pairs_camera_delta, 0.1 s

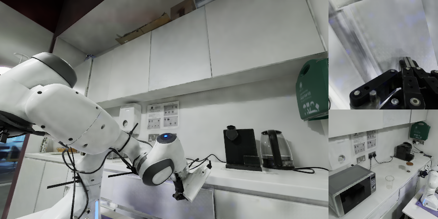R 106 393 591, 29 87 40, -69 48 -54, 0. Camera 530, 2 -96 26

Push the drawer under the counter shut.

position x=+12 y=-3 z=+10 rotation rx=-0.8 ry=-0.1 rz=-2.4 grip=-1
